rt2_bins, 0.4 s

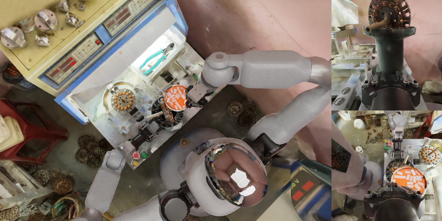R 270 -47 301, -4 35 -94, 99 14 1, 4. L 307 68 44, 13 -93 -35, -99 -14 0, 45. Camera 189 106 1344, 11 -7 -99, -57 -82 -1

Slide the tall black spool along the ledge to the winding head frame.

0 128 128 128 128 128 128 255 131 107 128 128 128 128 144
